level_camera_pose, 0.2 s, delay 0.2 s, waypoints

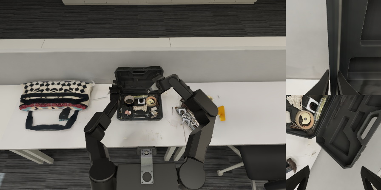R 95 947 712, -20 78 59, -47 -61 64, 78. L -206 1141 875, -3 12 99, 100 0 3, 11. Camera 1306, 0 84 55, 100 -1 0
R524737428480578559453439564078 L449785469497512599600500503011

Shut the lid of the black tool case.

R524741439495582557485443581087 L449785461498500600600500502000
